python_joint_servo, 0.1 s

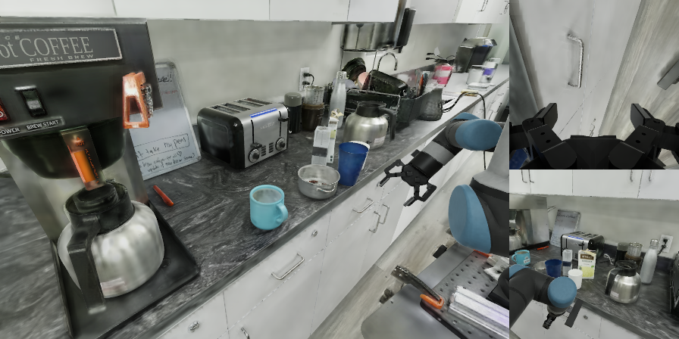R joints -234 -79 140 -132 -60 7, 380 -86 -48, 25 53 -81, -86 -27 -44, 85. Camera 47 639 425, 75 -44 -49, -52 -85 -2
arm.servo_j([-4.092, -1.386, 2.451, -2.297, -1.042, 0.120])
arm.gripper.move(0.085)

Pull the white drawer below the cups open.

arm.servo_j([-4.131, -1.144, 2.481, -2.509, -0.954, 0.132])
